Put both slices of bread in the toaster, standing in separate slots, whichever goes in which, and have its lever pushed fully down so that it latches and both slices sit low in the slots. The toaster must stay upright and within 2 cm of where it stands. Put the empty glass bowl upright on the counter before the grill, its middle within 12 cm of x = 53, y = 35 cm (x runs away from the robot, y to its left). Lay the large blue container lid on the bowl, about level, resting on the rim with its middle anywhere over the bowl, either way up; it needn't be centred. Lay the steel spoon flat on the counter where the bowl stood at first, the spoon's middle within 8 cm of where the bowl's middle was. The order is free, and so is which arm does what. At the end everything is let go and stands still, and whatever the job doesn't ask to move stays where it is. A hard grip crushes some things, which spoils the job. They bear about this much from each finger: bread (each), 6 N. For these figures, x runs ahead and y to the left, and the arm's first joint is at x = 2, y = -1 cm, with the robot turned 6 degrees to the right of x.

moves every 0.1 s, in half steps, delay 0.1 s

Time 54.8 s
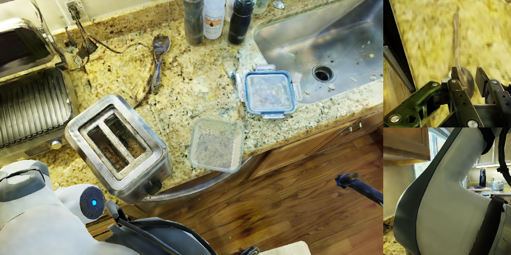C568 R385710268424564501503501600028e488579228

R495502503
hold
hold
hold
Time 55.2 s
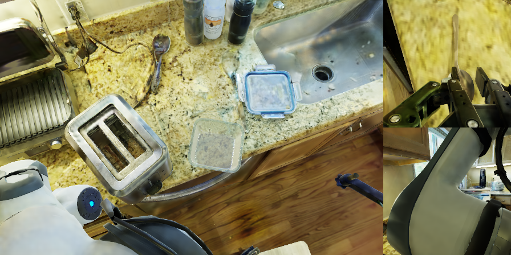C568 R384710269424564502503500600028e487580228

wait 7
R495502497
R491504496
R474514494499498502500
R459522492499498504500
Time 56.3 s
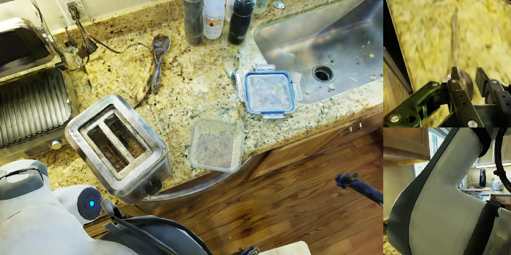C568 R384710269423564502503500600028e487581228

R444534489
R436542491500498506500
R450538496
R455538503
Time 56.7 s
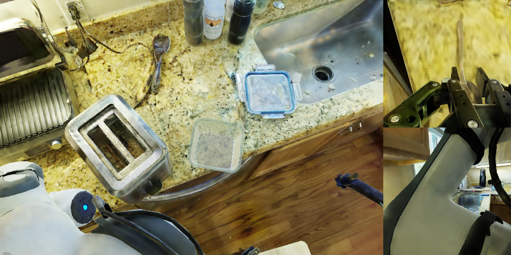C568 R378713266422562501502501600028e483583230

R460536506
R467528508
R469526508
R473524507
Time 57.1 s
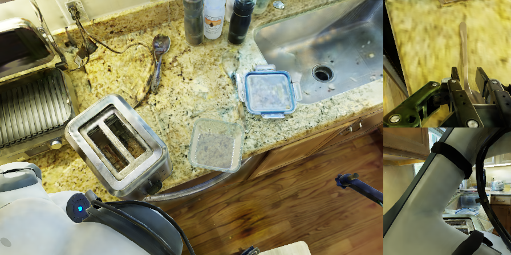C568 R373717266421562501502501600028e479587233

R475524506
R481520507
R483520506
R483520506
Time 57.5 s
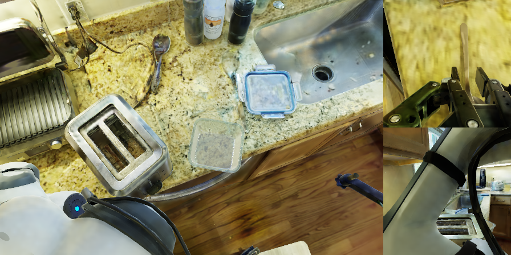C568 R370718266421561501502501600028e478589234

R483520506
R485520506
R485520506
R489516505
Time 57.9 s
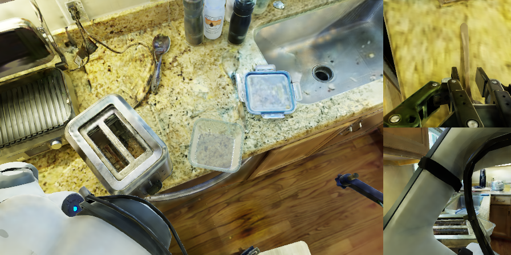C568 R369720266421561501502501600028e476591235

R491514504
R493510506
R495508505
R495508505502500500478
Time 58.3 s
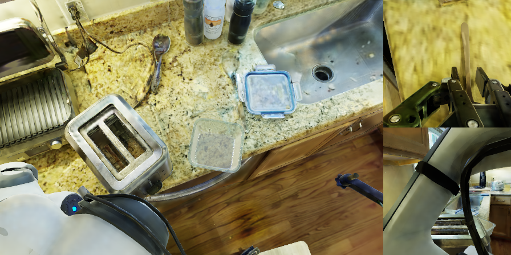C568 R368721266421561501502501600028e475592235

R495508505502500500478
R497508503502500500482
R496506501500500500492
R500506500500500500494
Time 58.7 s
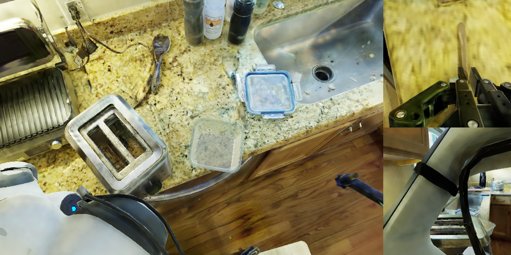C568 R367721267421561501502500600012e475592235

R502506500500500500494
R502506500500500498494
R502506500
R502506500
R504506499
R504506499
R504506499
R504506499
R504506499
R504506499
R504506499
R504506499
R504506499
R504506499
R504506499
R504506499
R504506499
R504506499
R504506499
R508500498
R512494499
R532482498
R553468499
R582456498
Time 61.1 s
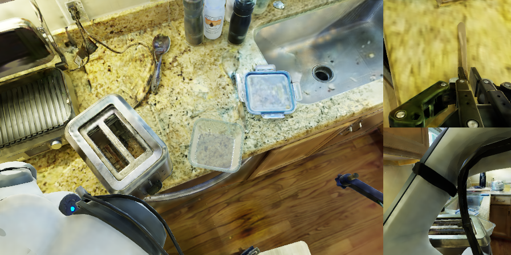C568 R368721267421562502502500600012e476591235

R602442497
R606434494
R613406490498498507490
R614380488499496511490
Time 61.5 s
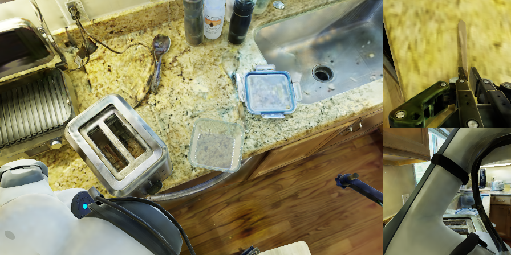C568 R379720270424565503504499600012e481587233

R587390484499496511490
R583370485499496511490
R581356486499496511490
R581336492496494509490
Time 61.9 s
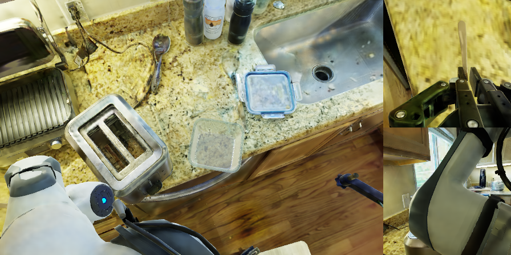C568 R393707272424565503503499600012e492577224

R565364488498496509490
R567360489498496509490
R573362494498494507490
R584356506495490505490
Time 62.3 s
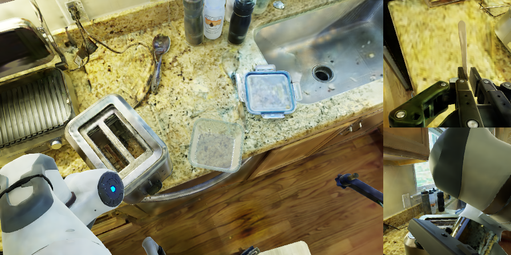C568 R399692275423564504503498600012e501570213

R598352521495490505490
R608358526495490505490
R617372530495490503490
R621386529494488501490
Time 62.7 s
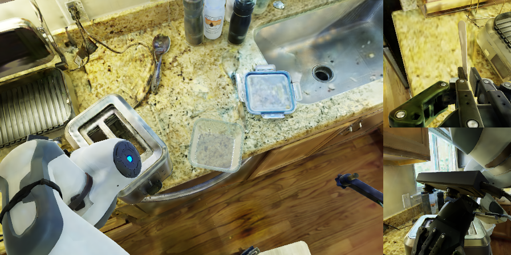C568 R410672284422563502500497600012e511567202

R609410524492488502490
R596428519492488502490
R583438518492488500490
R557454506492490500490
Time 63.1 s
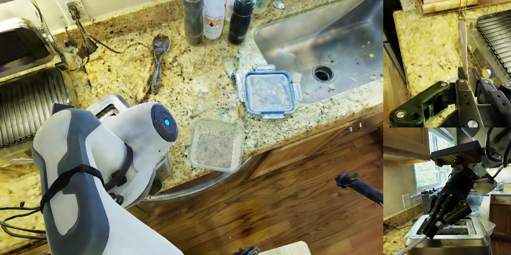C568 R426660293422562499497497600012e517566196

R556456509492490500490
R559458514492488500490
R567458522492488500490
R556464517492490500490
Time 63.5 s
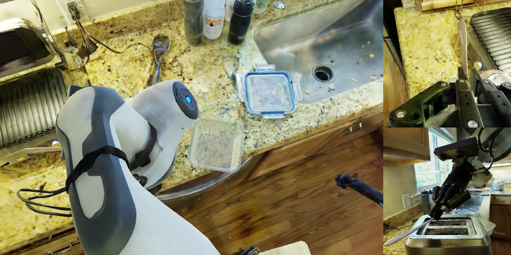C568 R435655299422563497494497600012e518566196

R559470520492488500490
R561476522492486500490
R569478530492486500490
R557480521492488502490
